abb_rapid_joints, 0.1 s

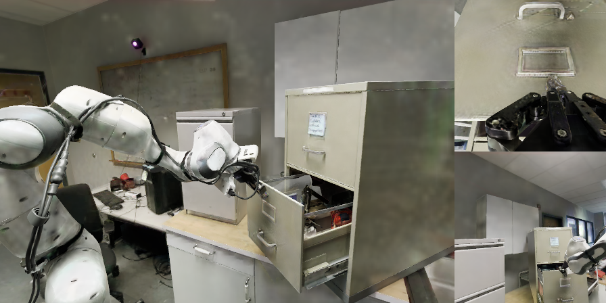R joints -22 -20 -3 -141 -20 158 26, 520 -244 395, 51 -35 -79, 57 82 0, 0. Camera -179 -551 733, 82 53 -22, 54 -84 -4
MoveAbsJ [-22.0,-20.0,-2.7,-141.0,-20.1,158.0,26.5], vmax, fine, tool0;
g_MoveTo 0.0;

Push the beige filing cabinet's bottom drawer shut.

MoveAbsJ [-21.6,-8.9,-4.6,-130.8,-18.6,160.8,23.3], vmax, fine, tool0;
